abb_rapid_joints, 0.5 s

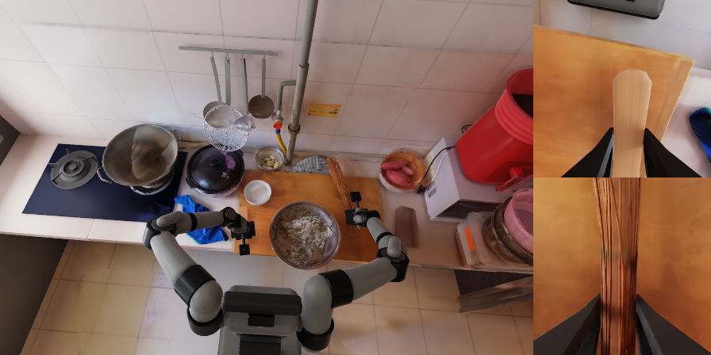R joints -57 57 -80 -70 84 25 -5, 461 -388 68, 41 7 -91, 14 -99 -2, 28. L joints -70 39 -98 -97 -36 -17 -49, 339 97 61, 0 0 -100, -16 99 0, 24. Camera -82 -4 1343, 49 1 -87, 5 -100 2
T_ROB_R: MoveAbsJ [-57.4,57.5,-80.3,-70.3,83.8,25.1,-4.8], vmax, fine, tool0;
T_ROB_R: g_MoveTo 28.4;
T_ROB_L: MoveAbsJ [-70.5,39.2,-97.9,-97.4,-36.0,-17.2,-49.0], vmax, fine, tool0;
T_ROB_L: g_MoveTo 24.3;

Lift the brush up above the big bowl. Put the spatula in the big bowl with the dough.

T_ROB_R: MoveAbsJ [-57.6,57.6,-80.4,-70.3,83.9,25.2,-4.6], vmax, fine, tool0;
T_ROB_R: g_MoveTo 0.0;
T_ROB_L: MoveAbsJ [-71.1,39.9,-98.1,-98.2,-35.6,-16.8,-49.1], vmax, fine, tool0;
T_ROB_L: g_MoveTo 0.0;
